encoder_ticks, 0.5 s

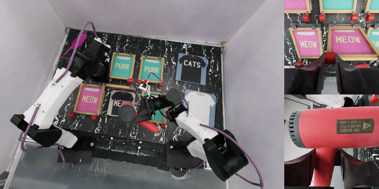R joints 33 81 30 53 -76 74, 126 -16 218, -33 94 -1, 30 9 -95, 54. L joints -30 99 106 -76 -10 -24, 310 140 227, 40 -3 -92, -8 -100 0, 20. Camera 38 -43 856, 30 0 -95, 4 -100 1
2426,2970,2386,2652,1183,2895,54,1707,3171,3257,1181,1933,1778,20

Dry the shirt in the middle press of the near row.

2485,2968,2388,2673,1233,2842,35,1707,3171,3257,1180,1934,1778,17
